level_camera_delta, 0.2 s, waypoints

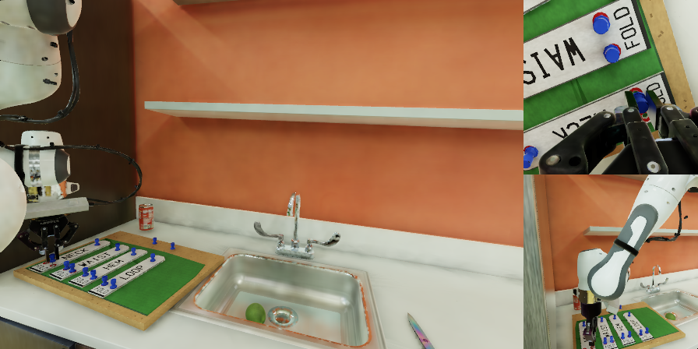R -572 368 673, -1 100 1, -69 1 -72, 12. Camera 532, 1 16 99, 100 -5 0

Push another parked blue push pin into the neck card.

R500506500500500500488
